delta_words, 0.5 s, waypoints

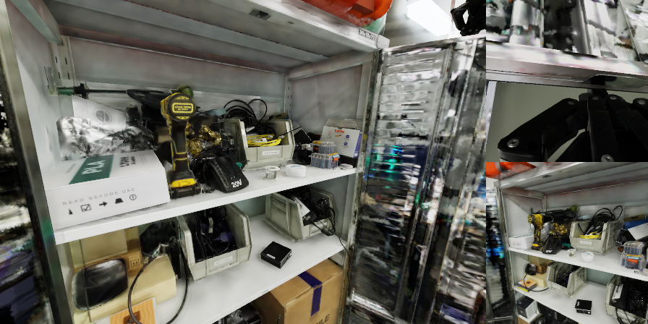R 612 -219 607, 15 79 59, -95 -5 30, 0. Camera 490, 0 21 98, 100 -1 0

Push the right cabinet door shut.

R left 77 down 17 near 94 tipnear 4 ccw 1 tipleft 4 close 1
